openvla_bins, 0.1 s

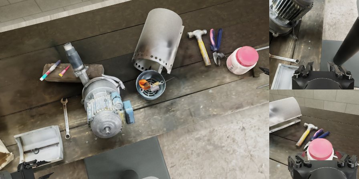R 571 -118 943, -47 -42 78, 79 -59 16, 88. L -320 297 829, 46 5 89, 37 90 -24, 40. Camera 1073, 0 -26 -97

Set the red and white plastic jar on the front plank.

125 126 140 128 128 128 254 128 128 128 128 128 128 115
